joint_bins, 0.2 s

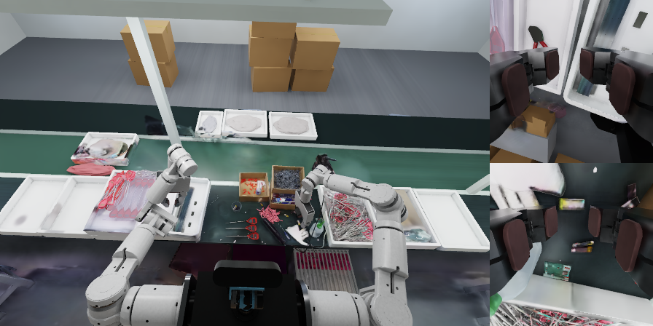R joints 3 73 135 65 -74 56 -65, 533 -352 22, 5 -15 -99, 96 27 1, 50. L joints -148 -90 127 -92 -34 146 -60, 509 411 228, -4 25 -97, 17 -95 -26, 36. Camera -80 15 1358, 62 0 -78, 3 -100 2

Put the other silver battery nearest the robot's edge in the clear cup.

125 114 136 130 132 124 112 127 128 128 128 128 128 128 128 91
